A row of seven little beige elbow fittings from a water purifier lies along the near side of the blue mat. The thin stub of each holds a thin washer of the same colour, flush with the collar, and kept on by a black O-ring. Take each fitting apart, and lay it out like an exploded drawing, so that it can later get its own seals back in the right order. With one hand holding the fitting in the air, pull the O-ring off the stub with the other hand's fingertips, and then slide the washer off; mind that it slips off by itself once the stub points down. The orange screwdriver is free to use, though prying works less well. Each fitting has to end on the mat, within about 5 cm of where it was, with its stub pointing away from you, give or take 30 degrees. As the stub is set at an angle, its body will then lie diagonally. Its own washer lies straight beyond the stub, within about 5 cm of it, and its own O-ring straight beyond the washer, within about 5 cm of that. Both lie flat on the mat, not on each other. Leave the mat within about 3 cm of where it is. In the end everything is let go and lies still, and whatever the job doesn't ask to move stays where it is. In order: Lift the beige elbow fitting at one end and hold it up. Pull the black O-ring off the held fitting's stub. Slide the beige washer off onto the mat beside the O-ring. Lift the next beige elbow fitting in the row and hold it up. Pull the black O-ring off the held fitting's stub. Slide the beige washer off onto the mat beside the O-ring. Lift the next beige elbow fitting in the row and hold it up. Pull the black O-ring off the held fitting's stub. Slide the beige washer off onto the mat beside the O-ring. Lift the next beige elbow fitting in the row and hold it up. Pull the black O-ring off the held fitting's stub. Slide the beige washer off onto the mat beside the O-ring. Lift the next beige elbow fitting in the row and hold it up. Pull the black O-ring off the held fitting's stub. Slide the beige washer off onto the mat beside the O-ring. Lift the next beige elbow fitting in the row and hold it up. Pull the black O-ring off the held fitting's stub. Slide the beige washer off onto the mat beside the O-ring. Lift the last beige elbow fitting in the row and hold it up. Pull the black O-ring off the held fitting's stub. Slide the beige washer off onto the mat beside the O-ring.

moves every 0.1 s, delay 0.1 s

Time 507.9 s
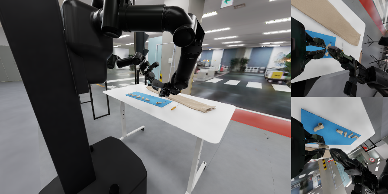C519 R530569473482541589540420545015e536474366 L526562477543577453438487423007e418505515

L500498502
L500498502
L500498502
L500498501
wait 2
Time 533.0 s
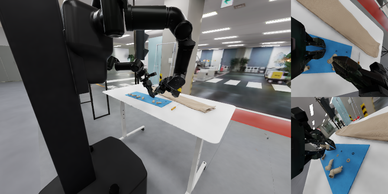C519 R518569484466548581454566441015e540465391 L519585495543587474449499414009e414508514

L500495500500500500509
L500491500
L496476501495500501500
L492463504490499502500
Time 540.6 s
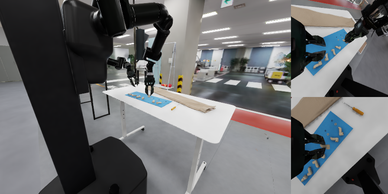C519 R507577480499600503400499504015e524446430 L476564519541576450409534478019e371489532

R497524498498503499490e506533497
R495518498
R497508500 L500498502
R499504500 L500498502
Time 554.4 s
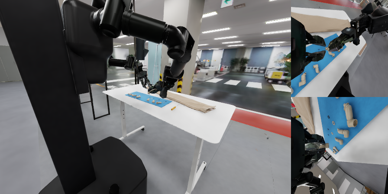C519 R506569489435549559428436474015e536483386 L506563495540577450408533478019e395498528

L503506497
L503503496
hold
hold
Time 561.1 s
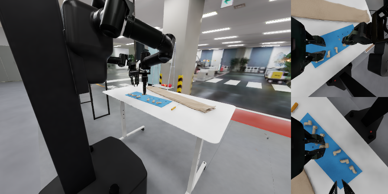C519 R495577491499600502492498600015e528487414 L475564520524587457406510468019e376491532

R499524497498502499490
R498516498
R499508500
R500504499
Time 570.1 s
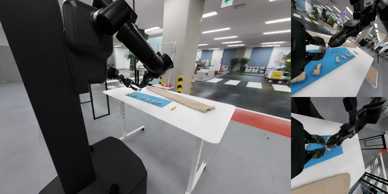C519 R488566509454577544579513560012e517510400 L487569513589541480454579460015e356499521

R498502501
R499502501
R499502502
R499502502
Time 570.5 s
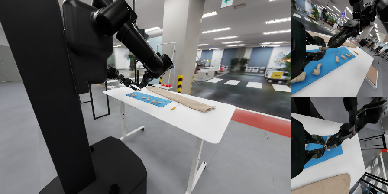C519 R487566509454577544579513560012e517510400 L487569513589542480454579460015e356499521

R498502501
R500500500
hold
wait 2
R500500500500500500488
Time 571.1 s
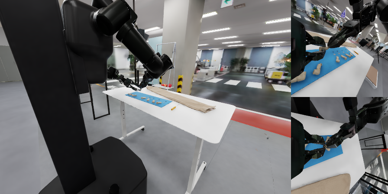C519 R487567509454577544579513560012e517510401 L487570514589542480454579460015e356499521

R500499500500500500488
R500499500500500500492
R501500500500500500493
R501500500500500500493
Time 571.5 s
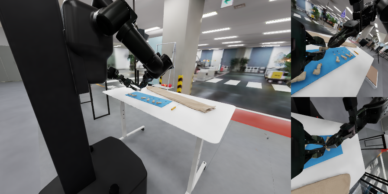C519 R487567509454577544579513560008e517510401 L487570514589542480454579460015e356499521

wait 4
R501498499500500500509
R502497498
R503496498
R504495498
R504494497 L500502502
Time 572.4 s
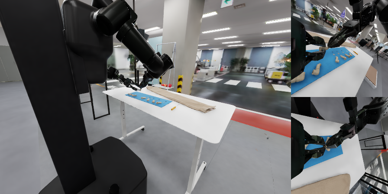C519 R487566509454577544579513560008e517510400 L487569513589541479454579460015e356499521

R505494497 L499503503
R505493498 L498504503
R505492498 L497505504
R505494499 L497506505
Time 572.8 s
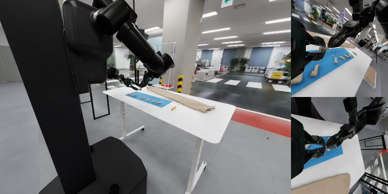C519 R488564507453577544579513560008e518509399 L488568512589540478455580460015e356499520

R504495500 L496507506
R503496500 L496508507
R503496500 L496508507
R503497501 L496508507
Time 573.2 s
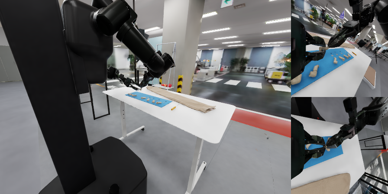C519 R488564507454577544579513560008e518509399 L488567511589539478455580460015e356499520

R503497501 L496508507
R503497501 L496508507
R502498501 L495508507501499503490
R503497500 L495508507501499503490
R504495499 L495508507
R504495499 L495509507
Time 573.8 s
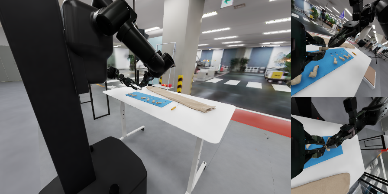C519 R489563507453577544579513560008e518509399 L488567511589539478455580460015e356499521

R504495499 L495509507501499502490
R502497499 L495508506
R497500499 L498503500
R497501499 L498502500
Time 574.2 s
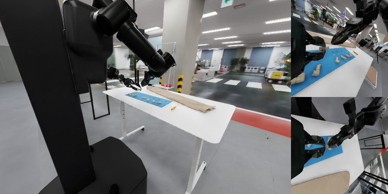C519 R491561507454577545579513560008e519508398 L487569513589541479454579460015e356499521

R497501499
R497501499
R497501499
R498501499
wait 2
R507510500499495495500
R515518500499490490500
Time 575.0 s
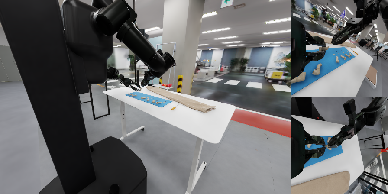C519 R490562506454577543578512561008e519508399 L487569513589541479454579460015e356499521

R521536508499488487500
R519549515498487486500
R508548512497490490500
R501537510499494494500
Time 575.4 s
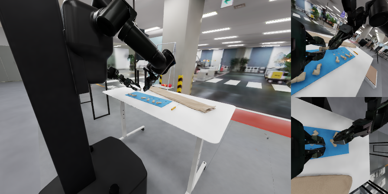C519 R496577510461585535568502573007e520505405 L487569513589541479454579460015e356499521

R501523505500498497500
R501513502
R502505501
R501502501
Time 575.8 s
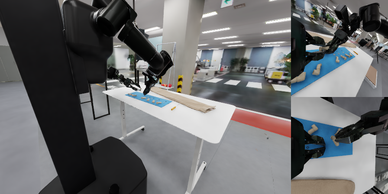C519 R496586511463587533566500575007e517506409 L487569513589541479454579460015e356499521

hold
hold
R501500501500500500514
R501500501500500500512
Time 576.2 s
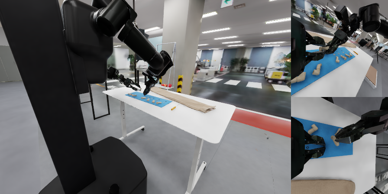C519 R496586511463587533566500575008e517506409 L487569513589541479454579460015e356499521

R501495501500499500510
R500491501
R502477497501503503500
R504466492501507505500
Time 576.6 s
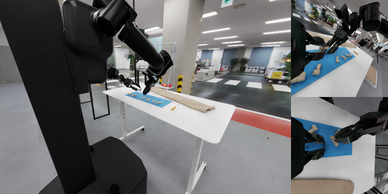C519 R496583511462586533566500575018e518506408 L487569513589541479454579460015e356499521

R498455487502511509500
R487450485502513512500
R481466493502512512500
R478482504502510510500
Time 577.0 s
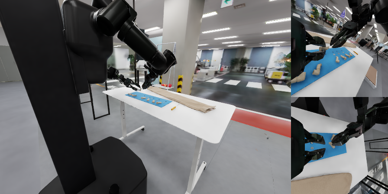C519 R494567507457581541576508564018e520506400 L487569513589541479454579460015e356499521

R482499505501505506500
R488505506
R496507504
R497505502
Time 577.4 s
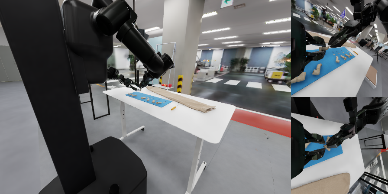C519 R488566509454577545579513560018e517510399 L487569513589541479454579460015e356499521

R499502501
hold
hold
hold
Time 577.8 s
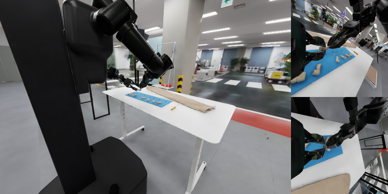C519 R487567509454577545579513560018e517510400 L487569513589541479454579460015e356499521

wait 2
R500500501500500500491
R500500500500500500491
R500500500500500500493
hold
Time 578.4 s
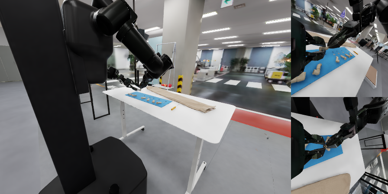C519 R487567509454577545579513559013e517510400 L487569513589541479454579460015e356499521

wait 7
R501499499
R502497499
R502496498
R503496498
R502497498
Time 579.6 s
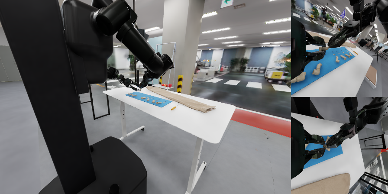C519 R488566509454577545579513560012e517510400 L487569513589541479454579460015e356499521

R501499499
hold
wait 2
R502498499
R503496498
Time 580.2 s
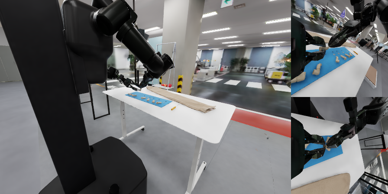C519 R488565508454577545579513560012e517510399 L487569513589541479454579460015e356499521

R504494497
R504493497
R508503494499495495500
R512513491499490490500
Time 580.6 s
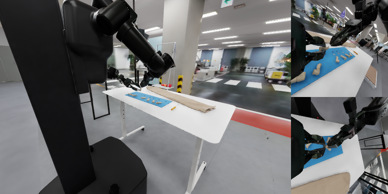C519 R489564507454577544579512561012e518509399 L487569513589541479454579460015e356499521

R511534494498487487500
R507549499497485486500
R499547501497489490500
R496535503499494495500
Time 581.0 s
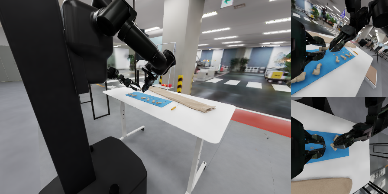C519 R493577506461585535568502573012e520506402 L487569513589541479454579460015e356499521

R498522503
R499515500
R499507500
R499503499
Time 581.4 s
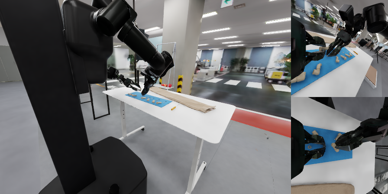C519 R492585507462586533566500576012e518507404 L487569513589541479454579460015e356499521

hold
hold
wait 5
R500500500500500500508
R500500500500500500508
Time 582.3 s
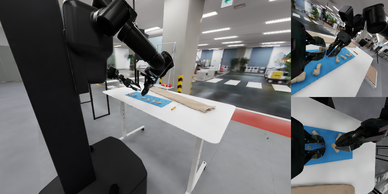C519 R492586506462586533565500576012e518507404 L487569513589541479454579460015e356499521

R500496500500500500506 L498500499495496508490
R500491500 L495500499490493516490
R506479493505493499500 L494495494486489522490
R513468487510486498500 L495494493485485526490
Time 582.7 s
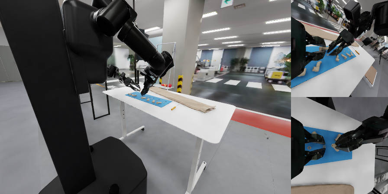C519 R491583506461586533563499577018e519506402 L485571514582554482445566449015e355498521

R528466472514482496500 L498489486485483525490
R533465463516480496500 L502489484486482525490
R539473455514482496500 L506491483488482522490
R524487472507491497500 L508490487493488513490
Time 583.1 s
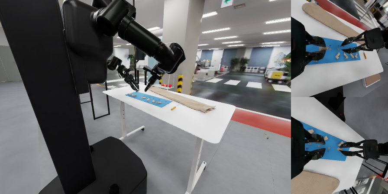C519 R500569495454580539540479589018e528500386 L481572511559580488444530423015e362500523

R524491471507492497500e502492470 L507492485493487514490
R518489472509490498500e501493472 L502500487493479522490
R527495470506495498500 L509493481492477521490e585491511
R513497486503498499500 L511495486496486513490e561472519
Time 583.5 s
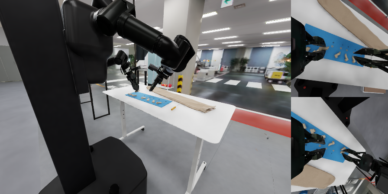C519 R509565483452577542526467591018e530495373 L481572506539591491459509409015e382507522

R507499496 L502502493498479521490e571464517
R501499501 L501504487499471528490e585462508
L500505486500466532490e588460502
L500504488501462534490e589458497
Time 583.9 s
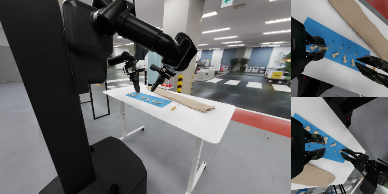C519 R511565480452577542525466591018e530494370 L483576503528596494473502404015e398503524

L500508495503466531490e576465494
L499515504505471527490e562474491
L497516512506478520490e544481492
L498515511505489511490e523489495
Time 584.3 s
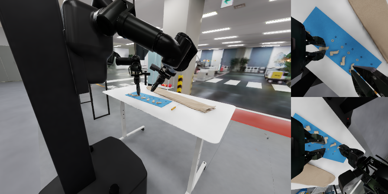C519 R511564480452577542525466591018e530494370 L483581498506600497499497400015e414496523

L499508506502498503490
L501502500
hold
hold
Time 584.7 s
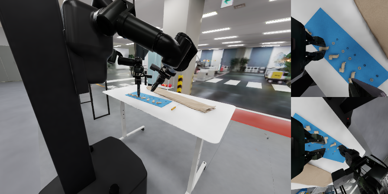C519 R511564480452577542525466591018e530494370 L483584500500600500505500400015e419494522

hold
L501500499500500500516
L501499499500500500516
L500499499500500500514
L500499500500500500506
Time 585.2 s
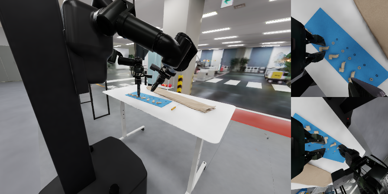C519 R511564480452577542525466591018e530494371 L483584500500600500505500400026e420493522

R494496506 L500490500e500487507
R489493512 L500480500e500482511
R480493520 L494475509501496499500
R477497524 L487477514501492500500
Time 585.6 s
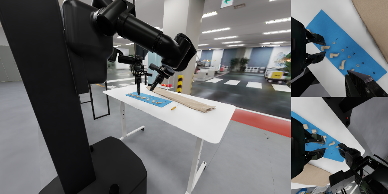C519 R509563483452577543526466590018e530495372 L483579500500600500506500400029e419490525

R478502520 L477489521500490500500
R483506515 L473497524500489500500
R492505507 L475506521500489500500
R498502502 L483510512500490500500
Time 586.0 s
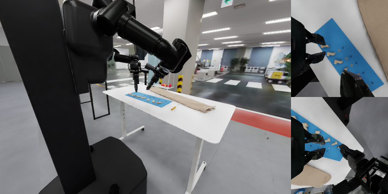C519 R501564491452576543525466590018e529498378 L474575508500600501520501402029e409488530

R502501500 L492508504499494500500
L497503501
hold
hold
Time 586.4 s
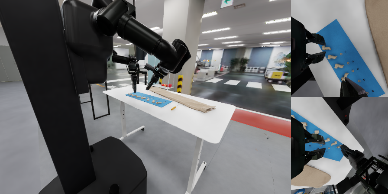C519 R501564491452576543525466590018e528498379 L471577509500600500526500404029e404489531

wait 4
L499507501
L499514502500501500500
L499517501
L501515498
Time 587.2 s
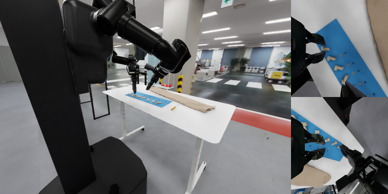C519 R501564491452577543525466590018e529498379 L471581511500600500527500404029e404490531

L501510497
L501506498
L501503498500501500471
L501502498500501500471
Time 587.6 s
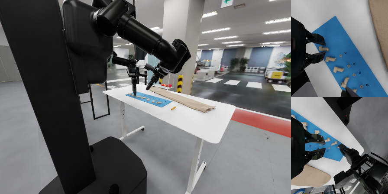C519 R501564491452577543525466590018e529498379 L471585511500600500526500404025e404492530

L501501498500501500479
L500500498500500500486
L500500498500500500486
L500501498500500500486
